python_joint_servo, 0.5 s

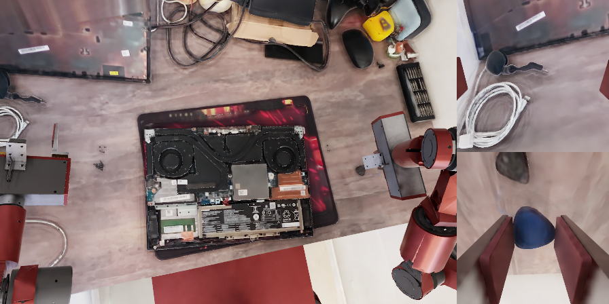R joints 111 -101 -101 -112 -40 130 -105, 302 -312 59, 6 -40 -91, 100 3 5, 28. L joints -63 -88 108 -130 27 38 -3, 461 413 78, 92 -2 -39, -15 -94 -30, 92. Camera 252 168 686, 18 -20 -96, -17 -97 17
right.servo_j([1.945, -1.763, -1.761, -1.957, -0.704, 2.269, -1.829])
right.gripper.move(0.028)
left.servo_j([-1.092, -1.536, 1.878, -2.272, 0.476, 0.671, -0.056])
left.gripper.move(0.092)

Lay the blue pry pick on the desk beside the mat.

right.servo_j([2.017, -1.818, -1.886, -1.854, -0.551, 2.150, -1.547])
right.gripper.move(0.023)
left.gripper.move(0.091)
